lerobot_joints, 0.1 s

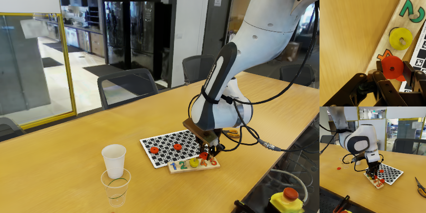R joints -9 16 -13 -150 13 173 67, 414 -196 63, 10 -6 -99, 98 -19 10, 37. Camera 105 450 593, 60 -68 -42, -74 -68 4
{"j1.pos": -8.7, "j2.pos": 16.2, "j3.pos": -13.2, "j4.pos": -149.7, "j5.pos": 13.1, "j6.pos": 172.5, "j7.pos": 67.3, "grip.pos": 42}

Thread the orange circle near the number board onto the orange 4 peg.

{"j1.pos": -8.8, "j2.pos": 16.0, "j3.pos": -13.2, "j4.pos": -149.3, "j5.pos": 13.0, "j6.pos": 172.1, "j7.pos": 67.3, "grip.pos": 0}
